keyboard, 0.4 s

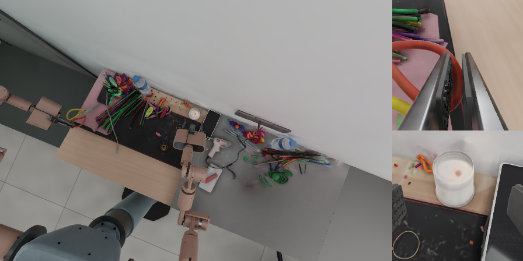R -18 1153 120, 11 71 70, 99 1 -16, 81. L -687 1185 111, 69 60 -39, -53 6 -84, 7. Camera 1249, 0 100 7, 100 0 0

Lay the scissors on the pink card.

L> a7 f45 s1 e1 x7
